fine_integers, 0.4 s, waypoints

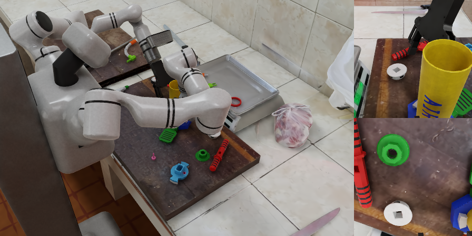R 384 -85 136, 34 20 -92, -51 86 0, 58. L 369 48 136, -2 -75 -66, -100 2 1, 61. Camera -221 -833 1010, 42 60 -68, 82 -58 0
38377,-8489,13587,-7257,26534,1511,5803,36927,4769,13590,16985,-17292,7545,6135

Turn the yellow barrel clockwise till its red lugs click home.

27666,-5528,17564,-7964,27790,961,5864,36219,5994,18983,18218,-21538,4529,6200
